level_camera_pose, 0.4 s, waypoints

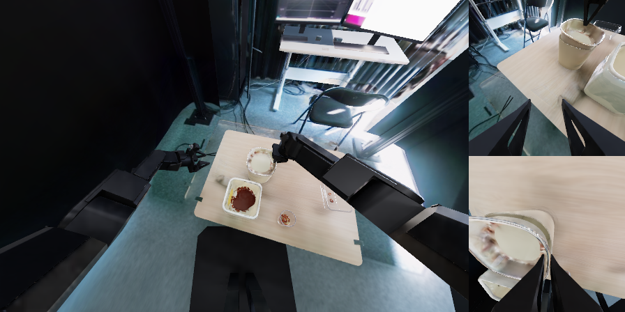R 196 620 338, -18 98 -1, 97 18 -16, 9. L -155 618 348, 74 57 35, 43 0 -90, 51. Base. Camera 775, -1 86 51, 100 2 0
R549655334482598499597518484009 L461655337574557535543500410051 B500500500

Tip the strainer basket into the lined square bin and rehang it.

R550658335481598492597518483000
